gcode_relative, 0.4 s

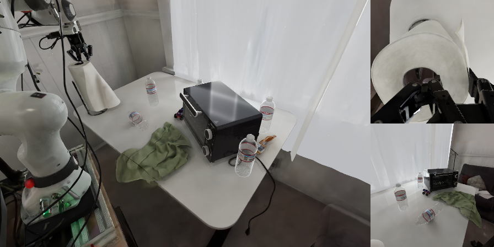R 265 610 293, -1 0 -100, 94 34 -1, 37. Camera 154 -572 635, 42 66 -62, 81 -58 -7

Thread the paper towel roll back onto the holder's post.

G91 G1 X0.2 Y0.1 Z-10.4 A0.0 B0.0 C0.0 S0.1
